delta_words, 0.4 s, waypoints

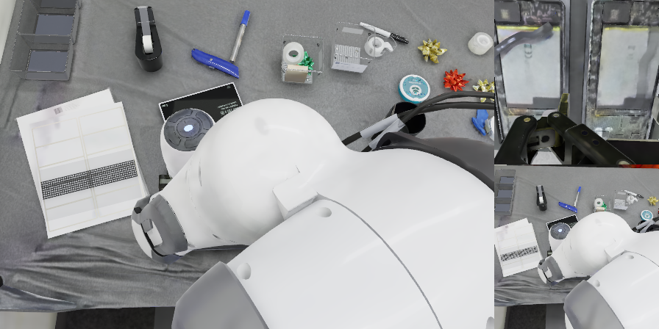R -48 851 246, -1 100 1, -100 0 -4, 83. Camera 899, 6 93 35, 100 -7 0

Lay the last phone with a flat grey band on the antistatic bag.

R right 174 up 14 near 8 tipnear 1 cw 1 tipright 1 open 1
